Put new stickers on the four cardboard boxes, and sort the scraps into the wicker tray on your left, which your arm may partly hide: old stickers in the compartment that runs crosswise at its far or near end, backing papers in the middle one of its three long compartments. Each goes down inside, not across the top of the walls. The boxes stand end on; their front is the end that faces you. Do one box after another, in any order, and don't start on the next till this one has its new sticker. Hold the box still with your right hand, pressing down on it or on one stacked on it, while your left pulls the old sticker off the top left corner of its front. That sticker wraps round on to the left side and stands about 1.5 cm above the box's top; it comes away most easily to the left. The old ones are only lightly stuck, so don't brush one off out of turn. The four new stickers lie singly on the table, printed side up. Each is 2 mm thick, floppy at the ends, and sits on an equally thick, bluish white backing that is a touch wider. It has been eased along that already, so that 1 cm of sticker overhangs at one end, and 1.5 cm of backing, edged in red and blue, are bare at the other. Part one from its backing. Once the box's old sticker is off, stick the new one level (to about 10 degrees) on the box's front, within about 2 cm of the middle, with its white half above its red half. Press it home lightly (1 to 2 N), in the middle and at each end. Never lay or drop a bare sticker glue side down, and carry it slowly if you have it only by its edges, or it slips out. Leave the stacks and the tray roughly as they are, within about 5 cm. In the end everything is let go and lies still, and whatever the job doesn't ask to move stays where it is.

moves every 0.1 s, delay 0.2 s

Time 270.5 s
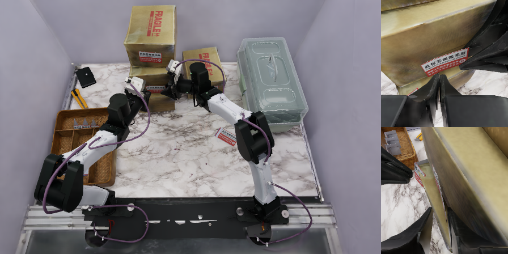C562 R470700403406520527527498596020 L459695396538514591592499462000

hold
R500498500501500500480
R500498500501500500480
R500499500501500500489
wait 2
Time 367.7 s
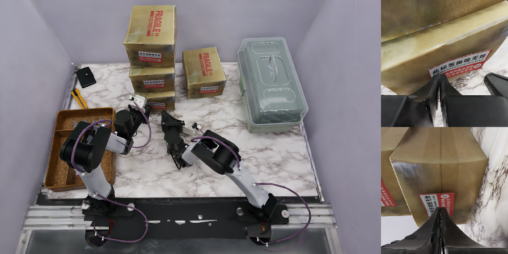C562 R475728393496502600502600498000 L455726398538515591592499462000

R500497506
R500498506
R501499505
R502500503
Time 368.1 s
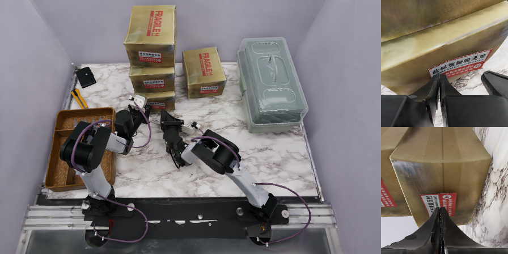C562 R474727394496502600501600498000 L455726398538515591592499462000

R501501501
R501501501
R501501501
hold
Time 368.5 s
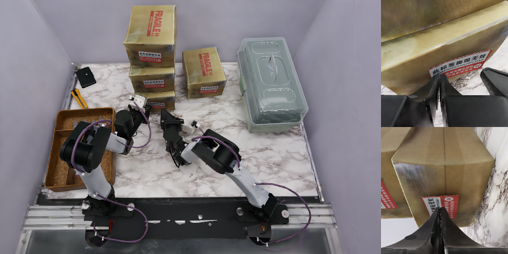C562 R474727395497502600502600498000 L455726398538515591592499462000

hold
hold
R500498500
R500497500
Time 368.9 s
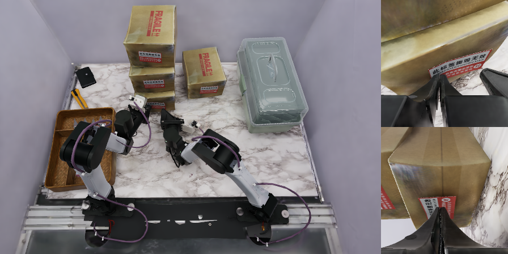C562 R474728395497503600503600497000 L455726398538515591592499462000

R500497500
R500497500
R500497502
R500497503
R500497507
R499497509
R498497509
R498499508
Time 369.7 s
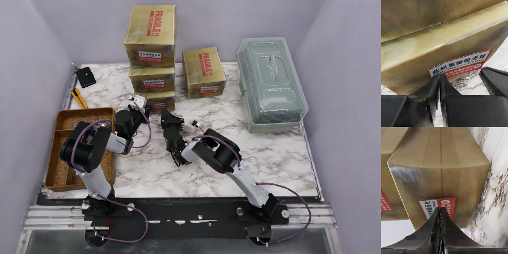C562 R475727397497503600503600497000 L455726398538515591592499462000

R498503508
R497505507
R497506507
R498508506
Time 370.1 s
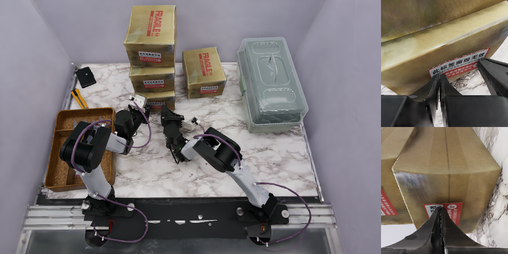C562 R474725399497502600501600498000 L455726398538515591592499462000

R498511503
R498512502
R499512502
R499512501
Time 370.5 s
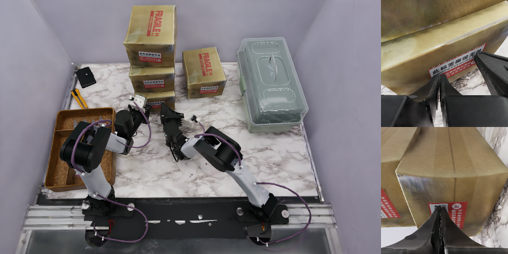C562 R474724400497501600501600499000 L455726398538515591592499462000

R499512501
R499511501
R499511501
R499510501
R499510501498500497500
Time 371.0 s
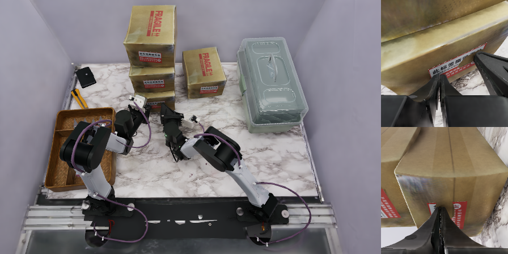C562 R474724400497501600499600499000 L455726398538515591592499462000

R500510501498500497500
R500510501498500497500
R499510501498500497500
R499510501498500497500
R500510501498500497500
R500510501498500496500
R500510501498500496500
R500510501498500496500
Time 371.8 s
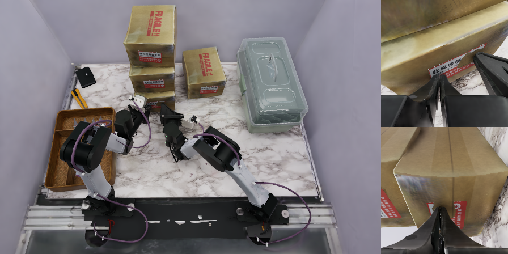C562 R474725400497500600499600500000 L455726398538515591592499462000

R507504489499500498500
R515498477500500500500
R516498476
R521485469
R523463468505501506500
R520455470506501508500
R522452471507501509540 L496500485
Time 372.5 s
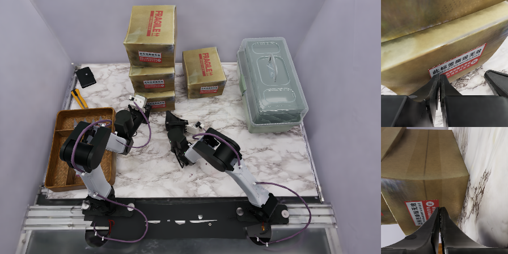C562 R481733394496507600507600493000 L455726398538515591592499462000

R525456473506502508540 L491501471
R523467478505502506540 L491501472
R520468482504502506512 L493498481
R515468485505502506508 L496497491
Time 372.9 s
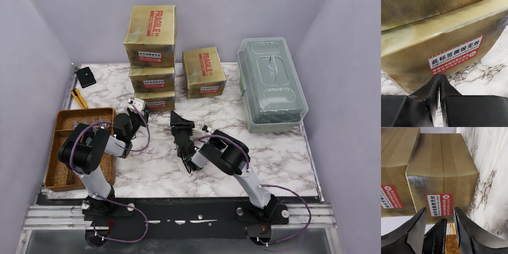C562 R488726387496505600505600495041 L453726392538515591592499462000

R513474486504502505500 L509503494
R509475489504502505500 L519506495
R506478492504502505500 L525505498
R505481492503502504500 L524504502
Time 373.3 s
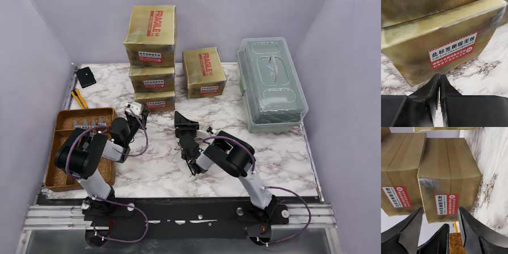C562 R490723385496503600503600497049 L454724390538512592592500462000

R505481492503502504500 L516505508497498501500
R505481492503502504500 L511508511496497501500
R504482493503501504500 L506513508495497501500
R502487496502501503500 L503516507494498502500
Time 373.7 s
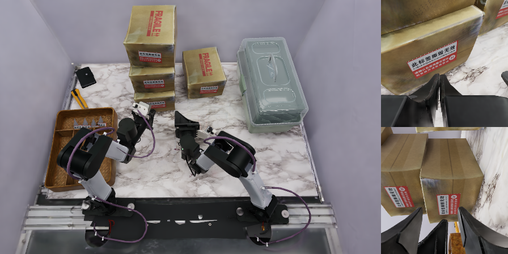C562 R491721384496503600502600497049 L462721391539509591592501460000

R502495498 L500516507493498502500
R501502499 L500514510494499501500
R500504499 L499514511494499501500
R499503500 L499517510493499502500
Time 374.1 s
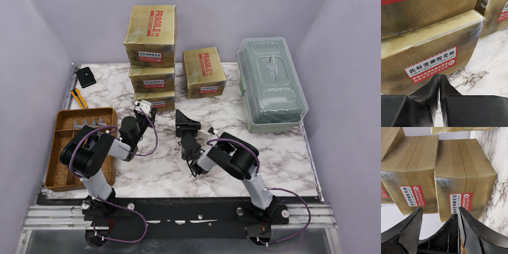C562 R492717383498500600498600500049 L463721393539508592592501461000

R499503500 L499517508493500502500
R499503500 L498515506493500501500
R499503500 L498516504494500501500
R499503500 L498517502493500502500
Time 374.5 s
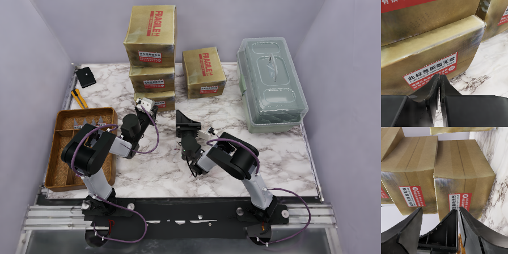C562 R492717383498500600499600500049 L463721395538509592592501461000

R499503500 L499516502493500502500
R499503500 L499515502494500501500
R499502500 L499514502494500501500
R499502500 L499512501495500501500
